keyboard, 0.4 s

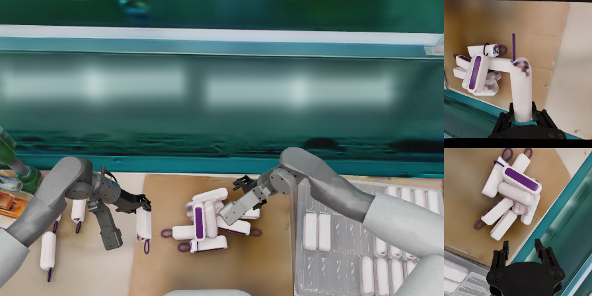R 67 1019 372, -35 93 14, -62 -34 70, 49. L -207 1065 348, 40 92 1, -91 40 -10, 28. Camera 1197, 1 89 45, 100 -1 0

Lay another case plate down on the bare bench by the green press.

R> d34 f62 w11 k11 e31 l11 z2 L> a104 f38 s37 k1 q1 j17 x28
